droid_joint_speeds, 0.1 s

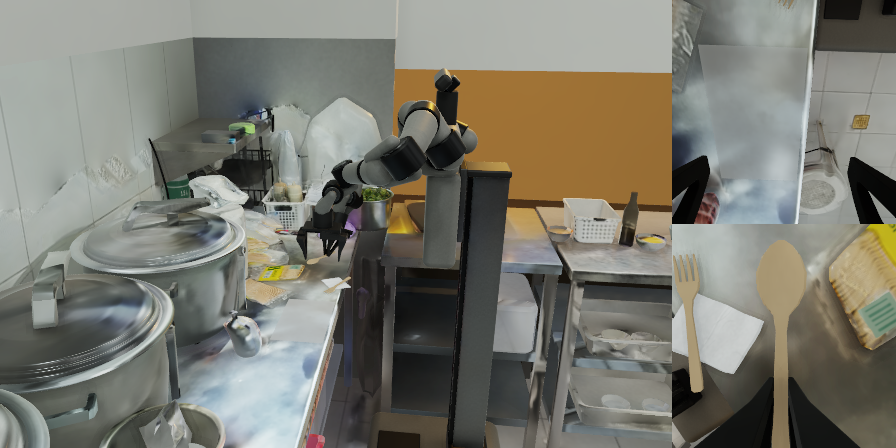R joints -22 53 -55 -132 39 61 6, 335 -43 78, 25 36 -90, 85 -52 3, 9. L joints -54 74 -74 -141 -7 58 -58, 307 196 168, 1 2 -100, -100 -4 -1, 89. Camera 19 1730 833, 15 -93 -34, -99 -16 0

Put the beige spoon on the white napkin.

[0.04, -0.19, -0.26, -0.05, -0.10, 0.16, 0.13, 0.94, 0.00, 0.00, 0.00, 0.00, 0.00, 0.00, 0.00, 0.01]
